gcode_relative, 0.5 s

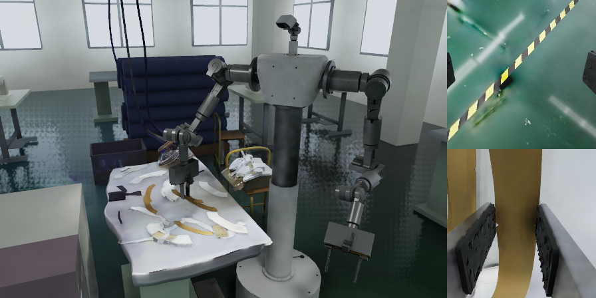R 391 -384 69, 1 0 -100, 99 -15 1, 27. L 538 420 25, 71 -1 -70, 0 -100 1, 94. Base. Head -50 50. Camera 1618 548 877, -81 -47 -34, -50 87 0

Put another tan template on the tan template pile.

T1 G91 G1 X-51.8 Y42.4 Z-39.9 A0.1 B0.5 C-3.0 S0.0
